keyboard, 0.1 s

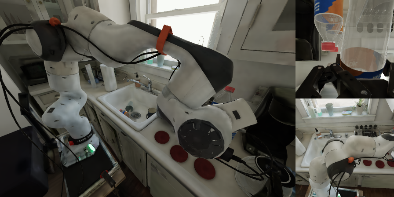R 295 282 339, 63 39 68, -74 1 68, 65. Camera 563, 0 54 84, 100 0 0

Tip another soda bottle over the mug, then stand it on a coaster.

> a2 f9 s14 i3 e3 l3 x40
